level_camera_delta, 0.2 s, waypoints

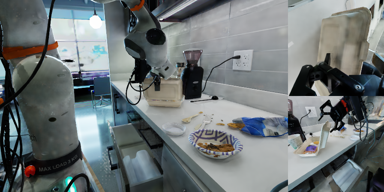R 68 126 829, 7 60 80, 3 -80 59, 82. Camera 290, -1 24 97, 100 4 0

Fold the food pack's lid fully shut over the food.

R494496499499500502501
